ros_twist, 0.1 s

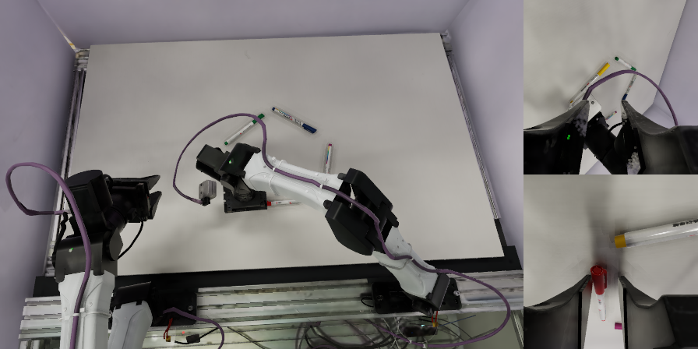R 250 45 14, -1 -2 -100, 100 4 -1, 26. L 248 277 165, 69 -5 -72, 71 -6 70, 36. Camera -9 60 884, 36 -2 -93, -5 -100 1

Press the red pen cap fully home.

right_twist: {linear: {x: 0.003, y: -0.002, z: 0.021}, angular: {x: 0.00, y: 0.00, z: 0.00}}
right_gripper: {position: 0.026}
left_twist: {linear: {x: 0.000, y: 0.000, z: 0.000}, angular: {x: 0.00, y: 0.00, z: 0.00}}
left_gripper: {position: 0.036}
